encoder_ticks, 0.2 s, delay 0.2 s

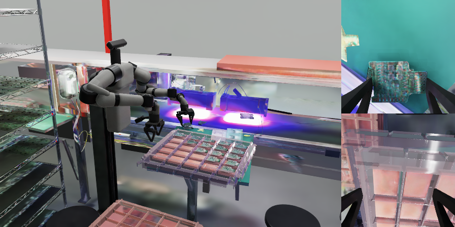R joints -25 79 -33 -139 -36 -45 -77, 307 -186 140, 2 -3 -100, 1 100 -3, 89. L joints 27 55 16 -148 -29 66 -80, 344 287 44, 19 -17 -97, -75 -66 -3, 66. Camera 909 -1596 833, -32 88 -34, 94 34 0
1759,2950,1670,471,1635,1535,1174,89,2358,2671,2225,365,1719,2801,1143,66

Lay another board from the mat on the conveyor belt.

1759,2950,1670,471,1635,1535,1174,89,2383,2579,2377,455,1721,2957,1140,55
